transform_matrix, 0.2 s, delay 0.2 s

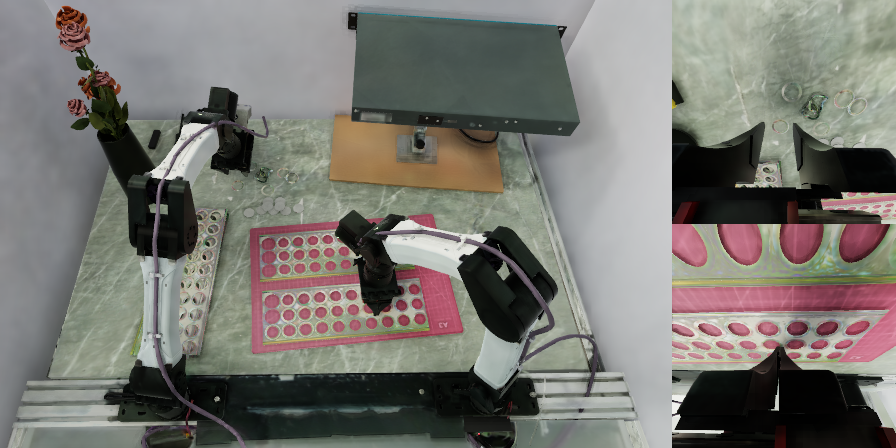R 185 -101 17, 0 -1 -100, 8 -100 1, 0. L 545 229 41, 45 -6 -89, -13 -99 0, 44. Camera -170 6 949, 52 -2 -85, -2 -100 1
right matrix: 0.997 0.080 0.004 0.185 0.080 -0.997 -0.005 -0.101 0.004 0.005 -1.000 0.017; gripper: 0.000
left matrix: 0.883 -0.132 0.450 0.545 -0.119 -0.991 -0.057 0.229 0.454 -0.004 -0.891 0.041; gripper: 0.044

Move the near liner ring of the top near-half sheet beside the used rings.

right matrix: 0.997 0.082 -0.011 0.180 0.082 -0.997 -0.017 -0.106 -0.013 0.016 -1.000 0.014
left matrix: 0.908 -0.158 0.387 0.495 -0.149 -0.987 -0.054 0.220 0.391 -0.008 -0.920 0.065; gripper: 0.045
